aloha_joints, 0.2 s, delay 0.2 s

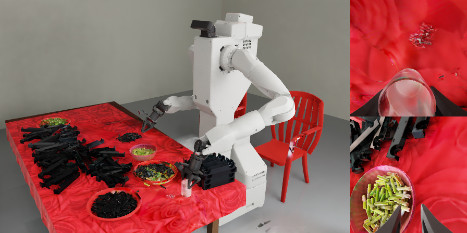R joints 20 -15 10 122 -57 -35 -43, 464 -189 132, 74 4 -67, -27 -90 -35, 23. L joints 25 67 -56 -96 87 37 -23, 539 406 64, 41 -4 -91, -12 -99 -1, 51. Camera 1347 1508 926, -52 -78 -34, -83 56 0
[0.438, 1.175, -0.976, -1.677, 1.514, 0.650, -0.402, 0.56, 0.346, -0.259, 0.168, 2.134, -0.988, -0.615, -0.748, 0.25]

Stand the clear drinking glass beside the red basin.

[0.476, 1.182, -1.015, -1.675, 1.530, 0.644, -0.403, 0.12, 0.360, -0.263, 0.168, 2.154, -0.991, -0.622, -0.750, 0.27]
